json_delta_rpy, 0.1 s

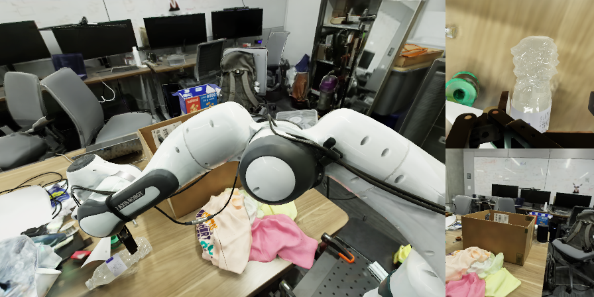R 632 420 100, -2 -2 -100, -99 -11 2, 83. Camera 98 399 754, 65 -48 -58, -63 -77 -6

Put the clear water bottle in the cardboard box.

{"arm": {"position": {"x": -0.3, "y": 0.0, "z": -9.7}}}
